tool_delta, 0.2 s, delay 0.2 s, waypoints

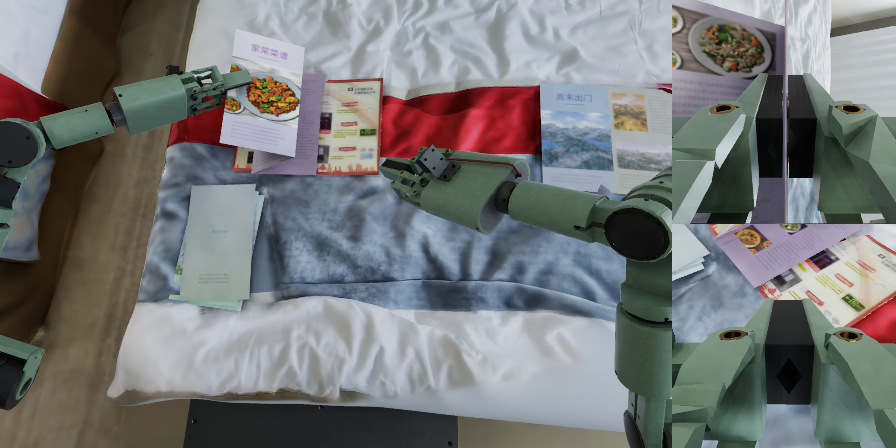R 53 587 256, -59 65 48, 63 1 78, 0. L -197 608 432, 82 32 48, 37 -93 -2, 2. Camera 734, -5 96 28, 100 6 0

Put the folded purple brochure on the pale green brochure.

R501497502500500501500 L438493459490494492498
